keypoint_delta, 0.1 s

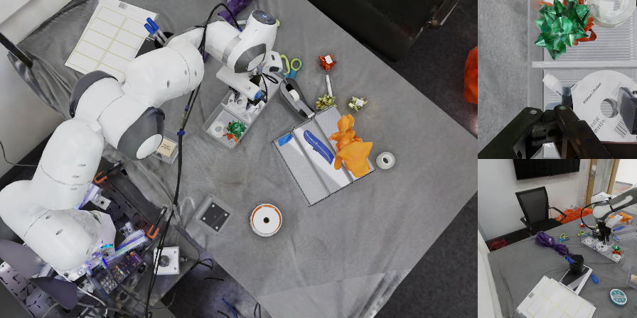R 18 1275 492, -16 93 -34, -78 10 62, 46. Camera 1351, 0 97 23, 100 0 0

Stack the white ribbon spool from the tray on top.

R504512500498499502505499497
